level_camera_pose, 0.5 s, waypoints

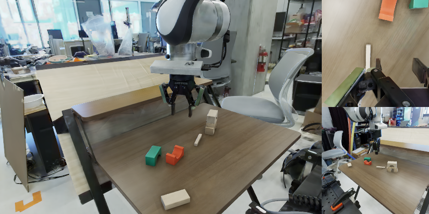R 57 254 586, 0 100 -2, -94 0 35, 53. Camera 369, -2 37 93, 100 4 0
R514564397500600498406500535053

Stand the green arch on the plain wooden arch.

R493574379501600499405501532053
